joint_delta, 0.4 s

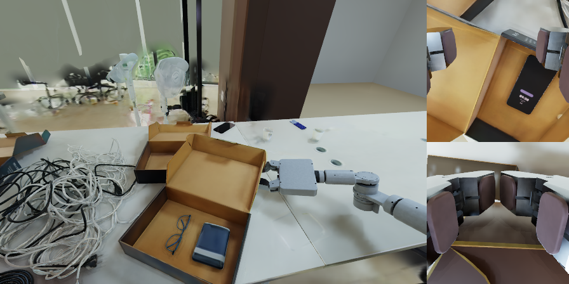R joints -37 42 20 -65 155 54 69, 656 -165 56, 30 92 -26, -95 27 -14, 20. L joints -42 18 8 -88 -83 119 15, 414 832 187, 13 27 -95, -41 -86 -30, 102. Torso joints 97. Base. Camera 54 -5 609, 84 -4 -54, -2 -100 3

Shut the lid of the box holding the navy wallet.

R449475601435511509332500 L585555552397651440185499 B500500498
